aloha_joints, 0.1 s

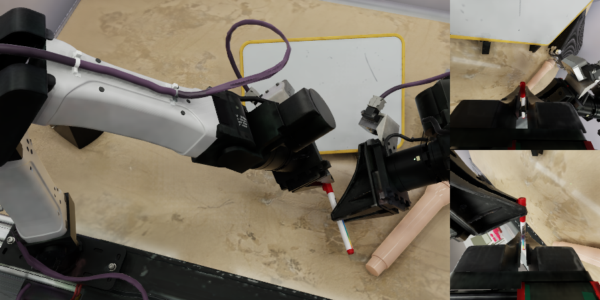R joints 21 82 44 -41 -48 7, 153 -111 102, -16 73 -67, 26 -62 -74, 9. L joints -62 94 55 -10 -13 -88, 206 -72 101, 49 -46 -74, 33 -69 65, 10. Camera -137 4 696, 50 12 -86, 25 -97 1
[-1.084, 1.642, 0.962, -0.172, -0.227, -1.531, 0.12, 0.364, 1.424, 0.767, -0.722, -0.835, 0.116, 0.10]

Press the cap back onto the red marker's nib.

[-1.084, 1.641, 0.961, -0.169, -0.227, -1.531, 0.00, 0.363, 1.430, 0.768, -0.730, -0.837, 0.100, 0.00]
